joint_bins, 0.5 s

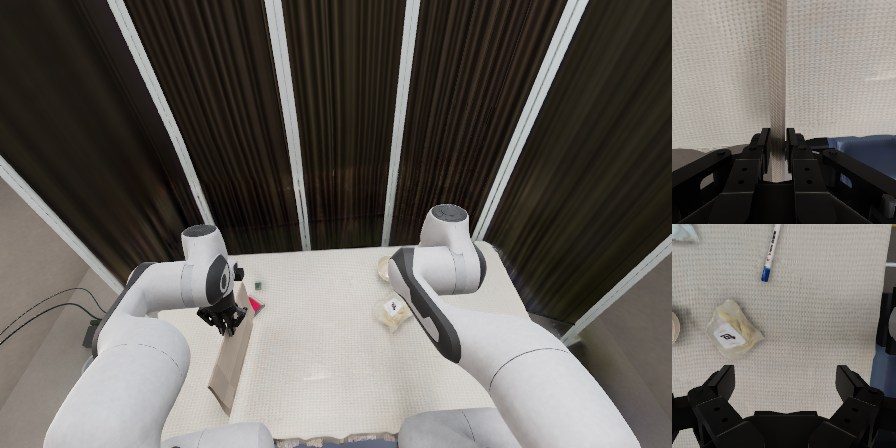R joints -1 -40 -1 -153 0 112 45, 332 -257 319, 0 0 -100, -100 2 0, 85. L joints 7 -34 -3 -151 2 106 -35, 304 284 285, -21 6 -98, -11 -99 -3, 14. Camera -109 -19 1086, 70 -2 -71, -6 -100 -4

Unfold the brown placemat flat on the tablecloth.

128 128 128 128 128 128 128 255 117 131 107 107 107 152 105 0
